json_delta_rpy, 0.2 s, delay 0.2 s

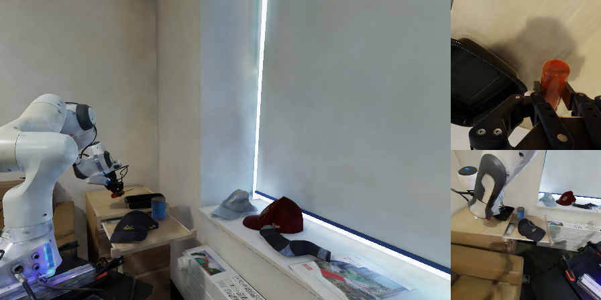R 693 437 62, 43 1 -90, -8 100 -2, 29. Camera -405 -812 516, 89 44 -11, 45 -89 2

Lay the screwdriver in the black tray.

{"arm": {"position": {"x": -0.6, "y": 0.2, "z": 0.5}, "grip": 0.00}}
